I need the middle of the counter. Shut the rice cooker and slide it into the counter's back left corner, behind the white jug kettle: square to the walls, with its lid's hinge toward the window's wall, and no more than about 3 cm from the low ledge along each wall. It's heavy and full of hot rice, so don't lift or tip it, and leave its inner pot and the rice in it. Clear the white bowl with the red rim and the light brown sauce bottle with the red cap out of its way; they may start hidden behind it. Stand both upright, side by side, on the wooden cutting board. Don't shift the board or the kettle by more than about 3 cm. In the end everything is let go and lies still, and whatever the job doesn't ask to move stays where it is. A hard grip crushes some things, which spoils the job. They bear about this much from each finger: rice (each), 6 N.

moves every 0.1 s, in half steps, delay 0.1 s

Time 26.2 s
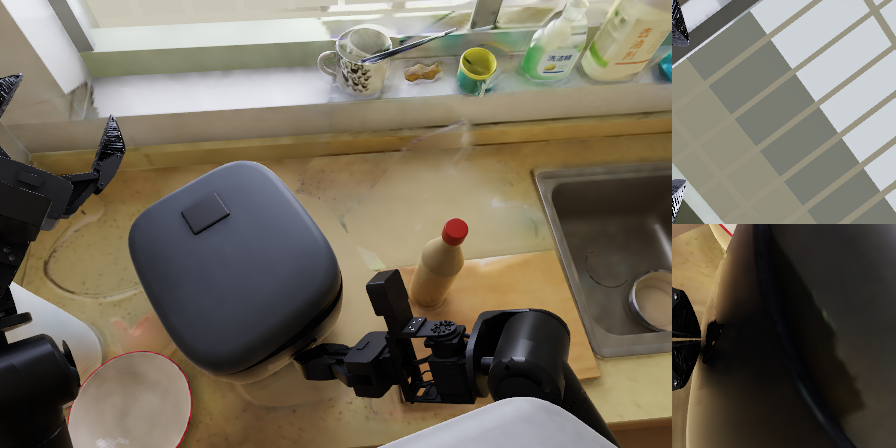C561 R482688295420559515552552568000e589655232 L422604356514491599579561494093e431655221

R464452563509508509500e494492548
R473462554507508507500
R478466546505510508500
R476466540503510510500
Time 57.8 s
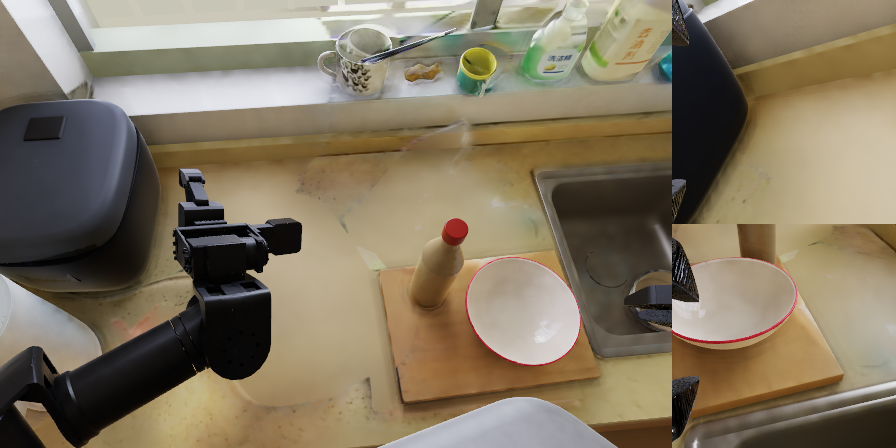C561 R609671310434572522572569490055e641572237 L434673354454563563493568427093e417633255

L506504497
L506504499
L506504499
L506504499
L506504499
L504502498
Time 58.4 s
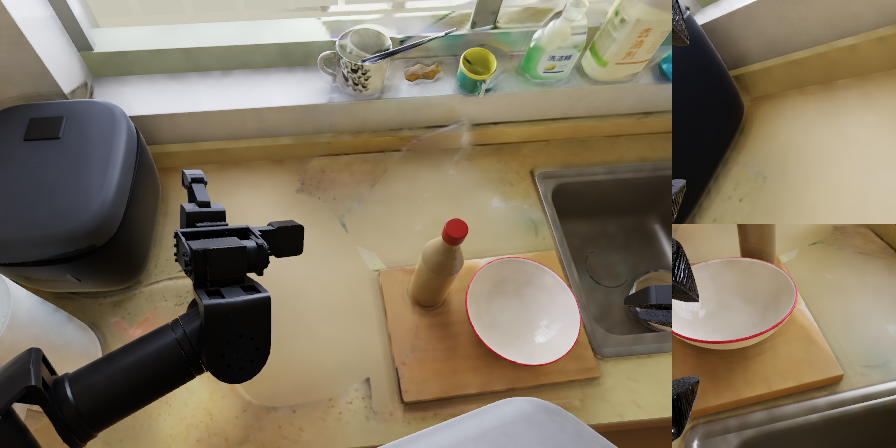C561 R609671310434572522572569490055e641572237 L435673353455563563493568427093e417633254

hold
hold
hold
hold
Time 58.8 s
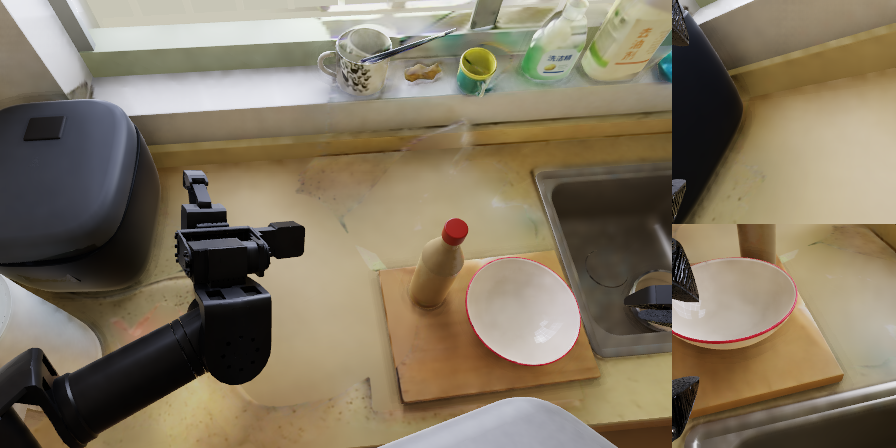C561 R609671310434572522572569490055e641572237 L436673353455563563492568427093e417633254

hold
hold
hold
hold
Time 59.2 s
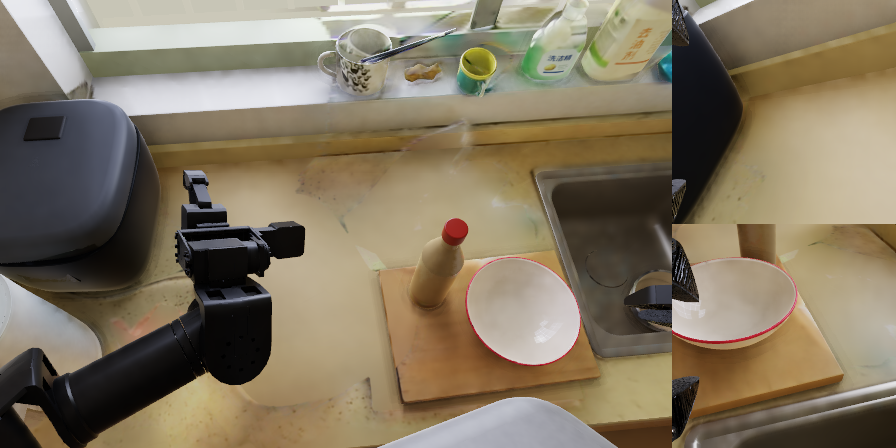C561 R609671310434572522572569490055e641572237 L436673353455563563492568427093e417633254

hold
hold
hold
hold
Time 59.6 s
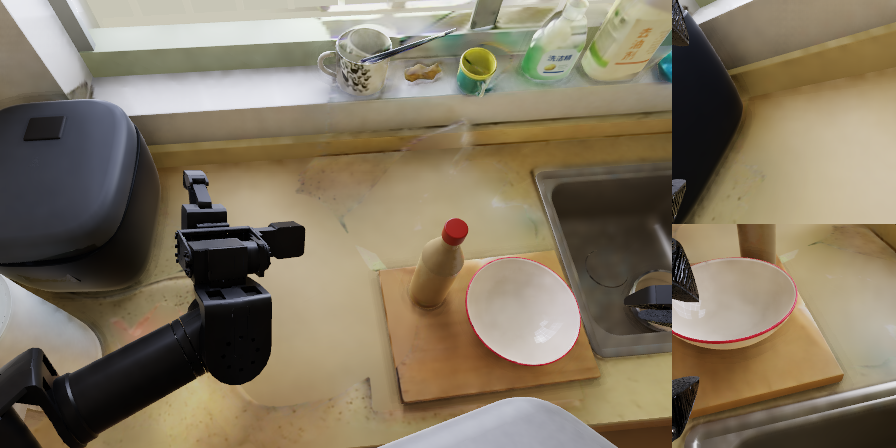C561 R609671310434572522572569490055e641572237 L436673353455563563492568427093e417633254

hold
hold
hold
hold
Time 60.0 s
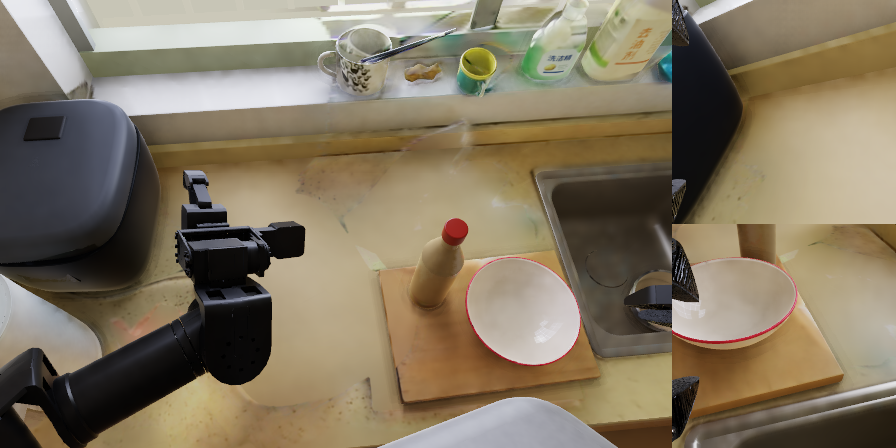C561 R609671310434572522572569490055e641572237 L436673353455563563492568427093e417633254

done
